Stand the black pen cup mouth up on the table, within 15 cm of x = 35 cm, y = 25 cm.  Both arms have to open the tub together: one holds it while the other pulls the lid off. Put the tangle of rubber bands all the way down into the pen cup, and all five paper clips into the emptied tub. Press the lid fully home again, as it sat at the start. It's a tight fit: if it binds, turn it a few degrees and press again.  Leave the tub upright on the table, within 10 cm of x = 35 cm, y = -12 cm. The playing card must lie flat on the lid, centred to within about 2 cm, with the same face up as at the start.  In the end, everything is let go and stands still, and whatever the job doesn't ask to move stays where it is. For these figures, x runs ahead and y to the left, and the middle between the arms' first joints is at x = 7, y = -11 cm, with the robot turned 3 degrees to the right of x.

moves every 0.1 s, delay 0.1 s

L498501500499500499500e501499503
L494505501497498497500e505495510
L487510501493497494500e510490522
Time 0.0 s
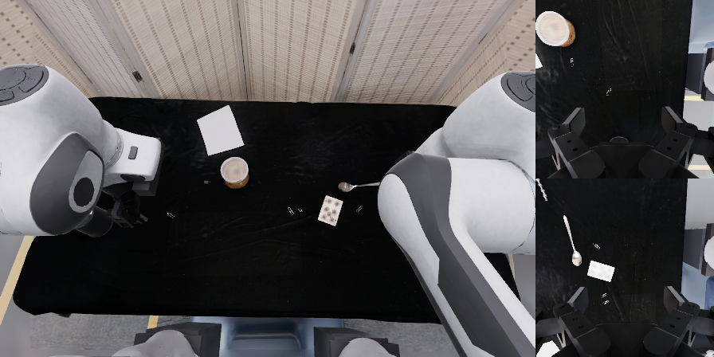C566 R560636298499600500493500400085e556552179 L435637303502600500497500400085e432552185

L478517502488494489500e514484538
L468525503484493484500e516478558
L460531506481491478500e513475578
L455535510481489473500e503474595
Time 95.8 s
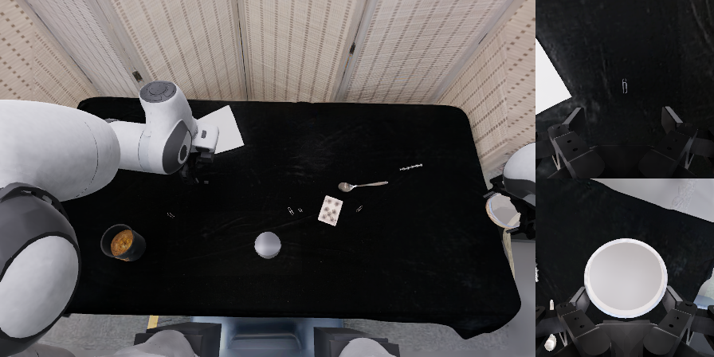C566 R633665303500600499528499404082e568544222 L444690346500600500489500401085e432552257

L499500497
L499501497
L499500497
hold
hold
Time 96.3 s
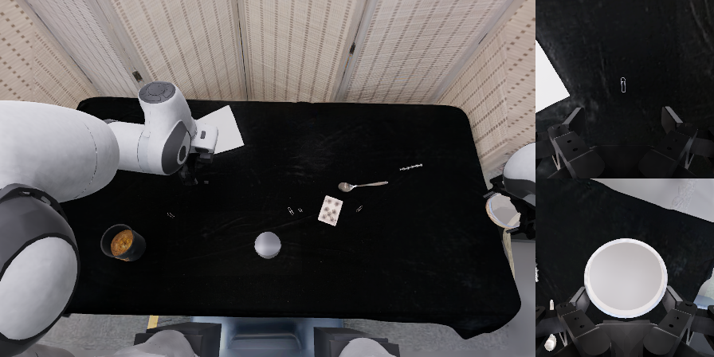C566 R633665303500600499528499404082e568544222 L444690345500600500489500401085e432552257

hold
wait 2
L501502500
L501504500
L502507500500500500460
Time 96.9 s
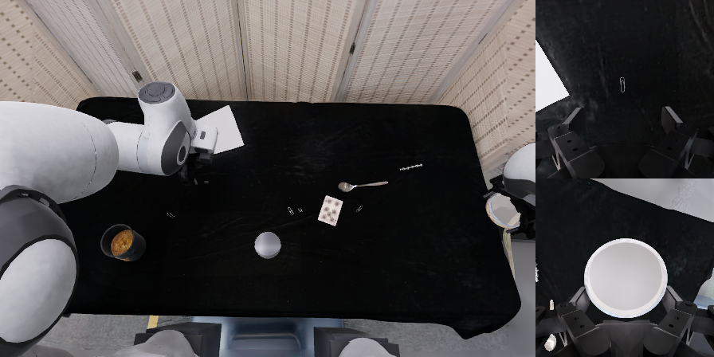C566 R633665303500600499528499404082e568544222 L444690345500600500489500401085e432552257

L503510501500500500460
L503511501500500500460
L504513503501499500467
L505515504501499500482
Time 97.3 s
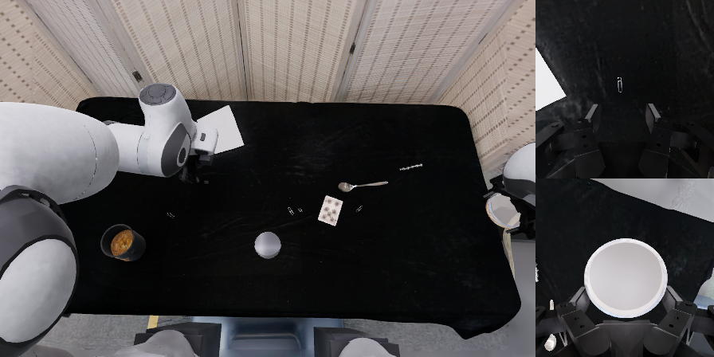C566 R633665303500600499528499404082e568544222 L444691344499600499488499401041e432552257

L505516505501498499492
L506518506
L506519506
L506519506
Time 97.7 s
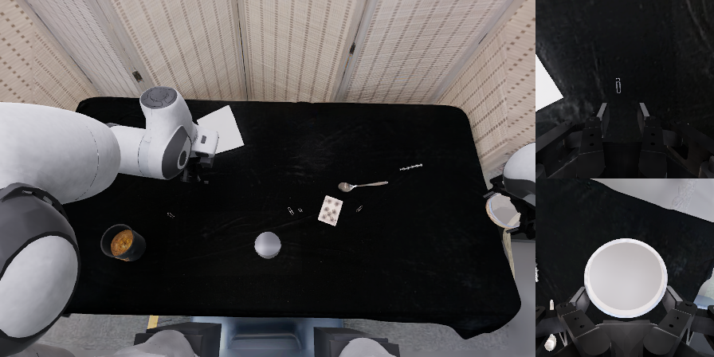C566 R633665303500600499528499404082e568544222 L444693343500600499487499401033e432552258

L507519506
L507519506
L507518507
L507518507
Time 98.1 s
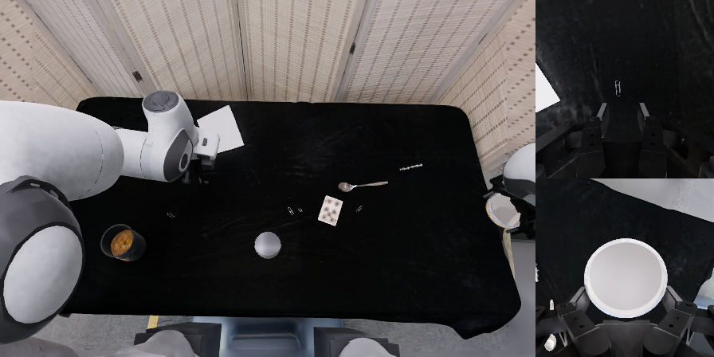C566 R633665303500600499528499404082e568544222 L444695343500600499488499401033e432553260

L507518507
L507518507501497500500
L507518507501497500500
L507519507501497500500
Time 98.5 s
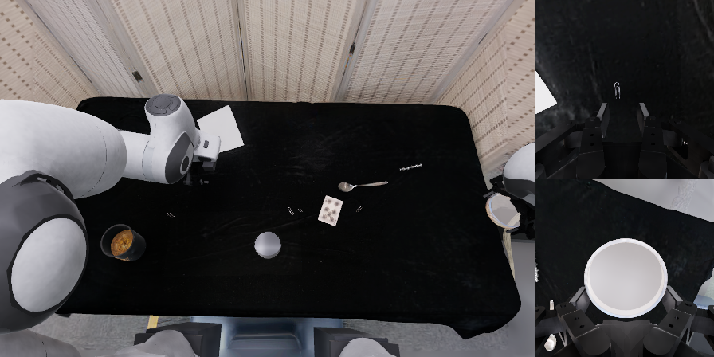C566 R633665303500600499528499404082e568544222 L444698343500600499488499401033e432554261

L507518507
L507519507
L506519508
L506518508
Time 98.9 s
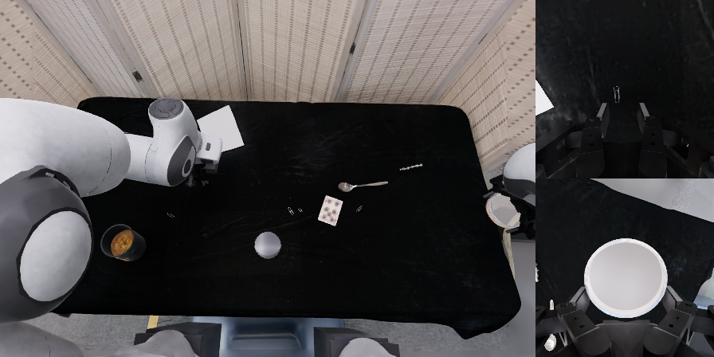C566 R633665303500600499528499404082e568544222 L445700343500600499489499401033e432555263

L506519508
L506519508
L506518509
L507519509501497500500
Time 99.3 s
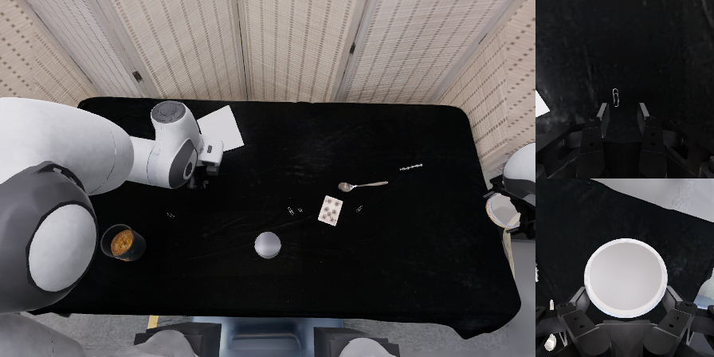C566 R633665303500600499528499404082e568544222 L446703342500600499489499401033e432557265

L507519509501497500500
L507518509501497500500
L506518510
L505518510
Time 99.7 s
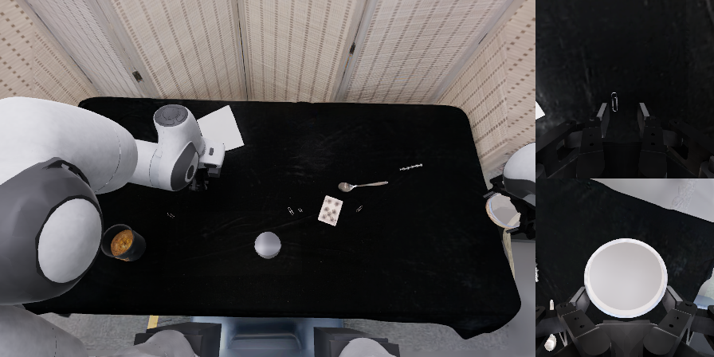C566 R633665303500600499528499404082e568544222 L446705342500600499490499401033e432558267

L505518511
L505517511
L505517511
L505517511
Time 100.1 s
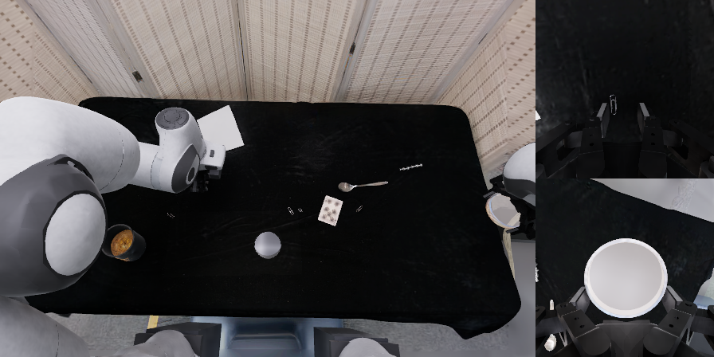C566 R633665303500600499528499404082e568544222 L446707342500600499490499401033e432559268

L505517511
L504517511
L504516512
L504516512
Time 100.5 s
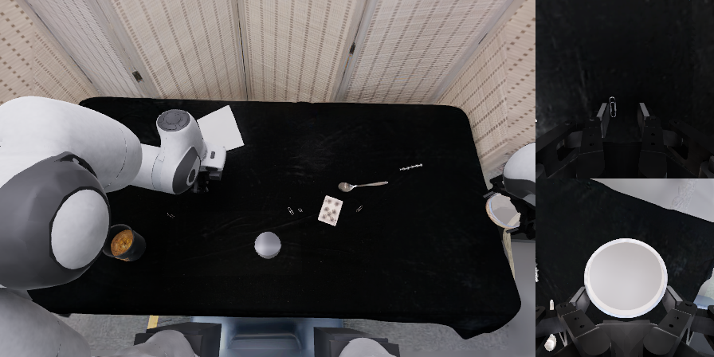C566 R633665303500600499528499404082e568544222 L446709342500600499490499401033e432560269

L505516512
L505517511
L505517511
L505518511
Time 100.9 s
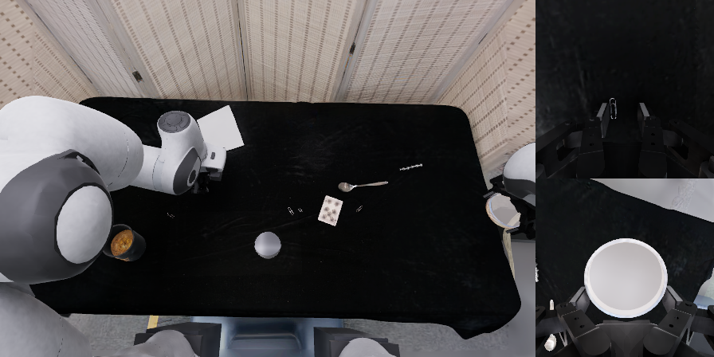C566 R633665303500600499528499404082e568544222 L446711342500600499490499401033e432560270

L504517511
L504517511
L504519511
L504520510
L500500500500500500500
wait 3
L500502500500500500486
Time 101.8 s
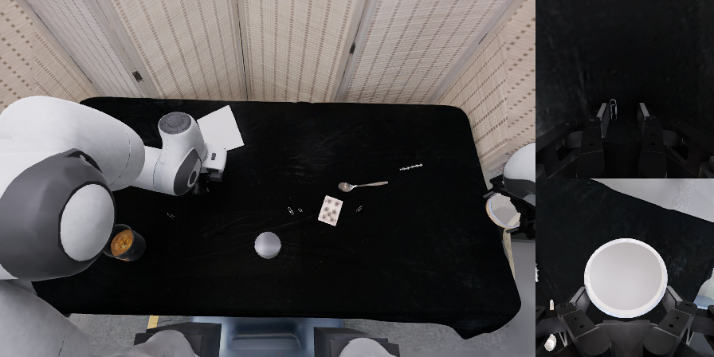C566 R633665303500600499528499404082e568544222 L446711342500600499490499401033e433561271

L500502500500500500486
L500503500500500500469
L500504499500500500481
L500504499500500500484
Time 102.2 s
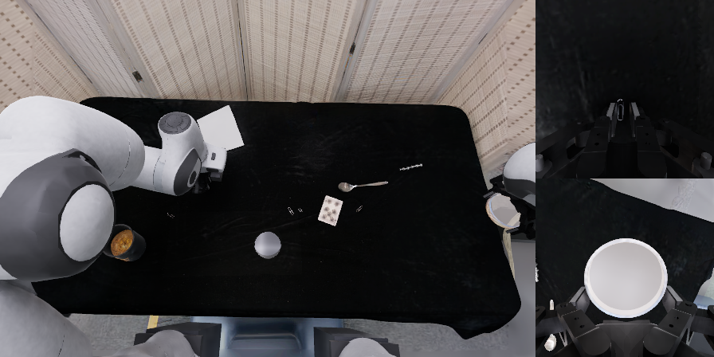C566 R633665303500600499528499404082e568544222 L446711342500600500490500401007e433561271

L500504499499500500493
L500498499500500500493
L500492500500500500493
L512474487
L524456475
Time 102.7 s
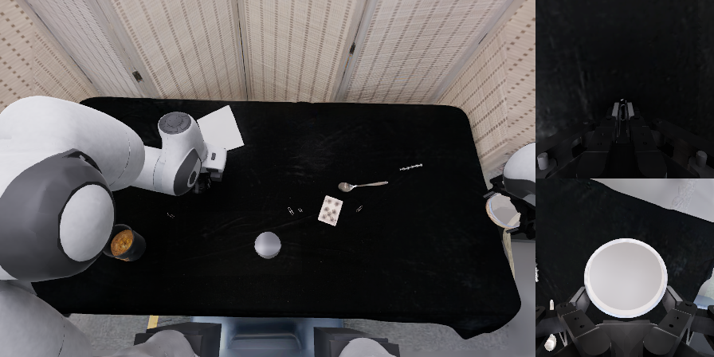C566 R633665303500600499528499404082e568544222 L446710342500600499490499401007e433559268

L536441464
L543430456
L533445465
L530463465
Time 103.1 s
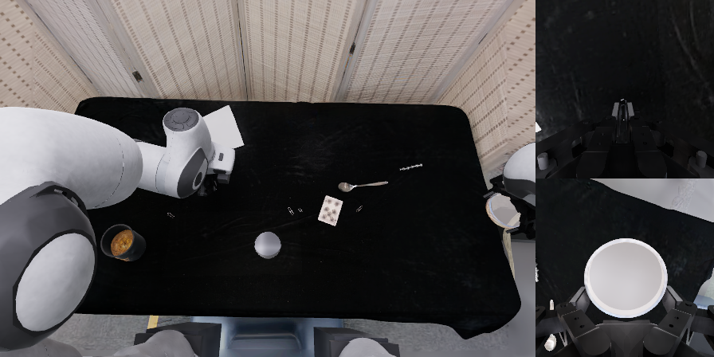C566 R633665303500600499528499404082e568544222 L456695333500600499487499401007e435552256

L529483466501497500493
L532496464500497499493
L531501470499497498493
L531500474500497498493
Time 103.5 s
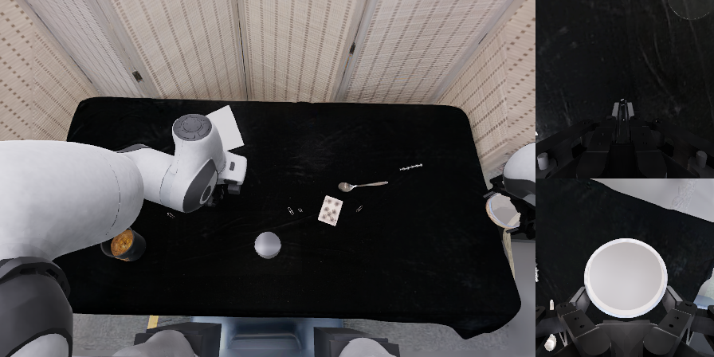C566 R633665303500600499528499404082e568544222 L463692323498600498487498401007e438548246

L527497480501496498493
L524495483502496498493
L522494486502497498493
L519494488502497498493
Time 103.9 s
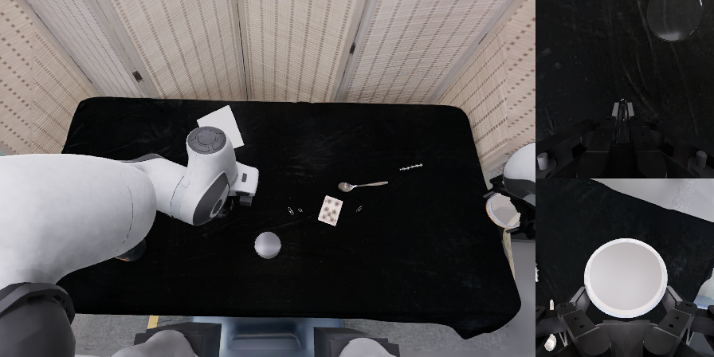C566 R633665303500600499528499404082e568544222 L469692317498600497487497401007e439547243

L517494490502497498493
L515495492502497498493
L515495492502497498493
L514496493502497498493
